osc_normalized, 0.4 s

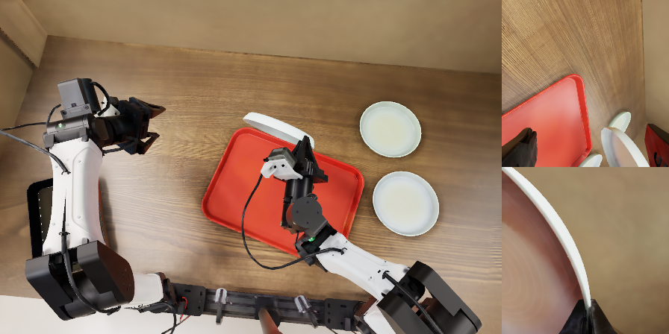R 363 -49 253, 100 -7 5, -8 -69 72, 3. L 390 292 224, 54 -44 -72, 69 -25 68, 65. Camera 74 51 924, 31 2 -95, 9 -100 1

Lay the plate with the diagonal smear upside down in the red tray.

[0.003, -0.003, 0.003, 0.004, 0.001, -0.002, 1.00, 0.040, -0.333, 0.131, -0.248, 0.104, -0.090, -0.38]
